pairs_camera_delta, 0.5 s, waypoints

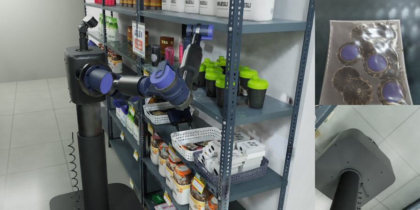R 121 -6 1326, -2 93 36, -38 32 -87, 90. L 188 181 1989, 29 84 -46, -93 14 -34, 79. Camera 876, 0 -94 -34

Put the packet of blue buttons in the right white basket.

R: position x=+0 y=+0 z=+0 | L: position x=+0 y=+5 z=-4 rotation rx=+0.5 ry=-0.1 rz=+0.2 grip=-41
